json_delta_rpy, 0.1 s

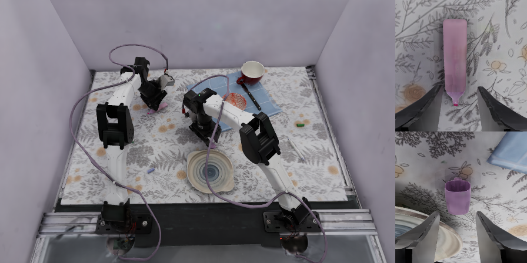R 318 -24 34, -3 -3 -100, 65 -76 0, 36. L 510 227 45, 21 -34 -92, -83 -55 1, 35. Camera -179 13 943, 52 2 -86, -1 -100 -3

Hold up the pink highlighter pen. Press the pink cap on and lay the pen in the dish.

{"right": {"position": {"x": 0.3, "y": -0.1, "z": -2.6}, "rotation": {"roll": 0.1, "pitch": -0.1, "yaw": 0.0}, "grip": 0.39}, "left": {"position": {"x": -0.6, "y": 0.1, "z": -2.8}, "rotation": {"roll": 0.1, "pitch": 0.1, "yaw": -0.1}, "grip": 0.39}}
